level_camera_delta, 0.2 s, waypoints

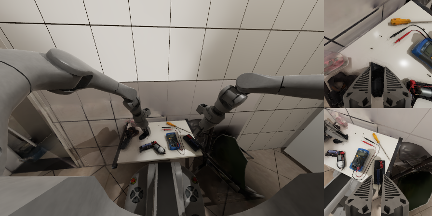R 236 481 486, -17 94 30, 87 0 50, 34. L -120 584 602, 16 96 23, 82 0 -57, 46. Base. Camera 607, 0 50 86, 100 -1 0

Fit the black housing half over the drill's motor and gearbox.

R500501500500500500501 L498443492500500500495 B500499500
